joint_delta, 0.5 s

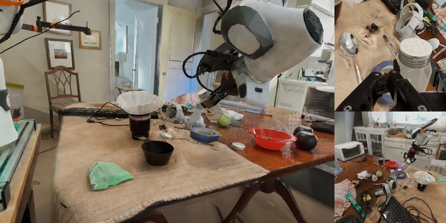R joints -34 45 2 -82 46 92 9, 612 -156 146, 4 84 -53, 84 26 48, 43. Camera 199 -655 243, 46 86 -22, 89 -45 6

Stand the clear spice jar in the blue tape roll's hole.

R509499497417659560786461
